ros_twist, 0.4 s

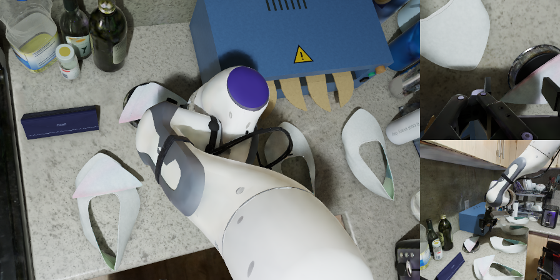R 577 58 124, 15 11 -98, 34 93 15, 62. Camera 301 203 953, 27 -23 -94, -6 -97 22

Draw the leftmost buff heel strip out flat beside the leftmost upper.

twist: {linear: {x: 0.038, y: -0.175, z: 0.021}, angular: {x: -0.22, y: -0.20, z: 0.35}}
gripper: {position: 0.062}
